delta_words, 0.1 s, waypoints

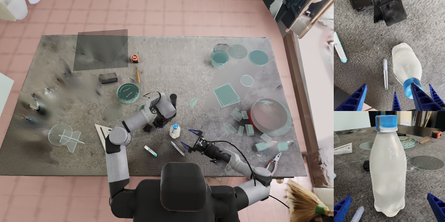R 136 1211 304, -83 11 54, 54 0 84, 102. L -2 1081 353, 0 100 1, 74 -1 67, 61. Camera 1325, 0 93 38, 100 0 0

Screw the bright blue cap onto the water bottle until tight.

R right 5 up 5 near 4 cw 1 open 1 L left 7 near 2 tipaway 0 open 1
